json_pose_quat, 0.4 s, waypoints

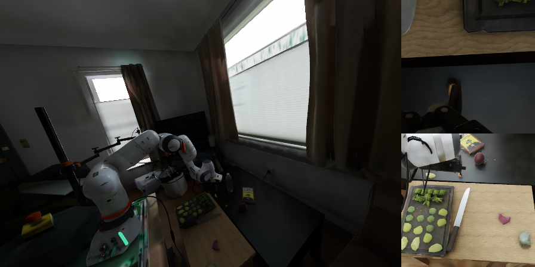R 611 146 116, 9 1 -100, 6 100 2, 76. Camera 255 -620 885, 37 90 -22, 89 -41 -18
{"arm": {"position": [0.611, 0.146, 0.116], "rotation": [0.043, 0.029, 0.999, 0.007], "gripper": 0.076}}

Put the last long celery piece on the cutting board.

{"arm": {"position": [0.664, 0.243, 0.079], "rotation": [0.048, 0.027, 0.998, -0.002], "gripper": 0.075}}
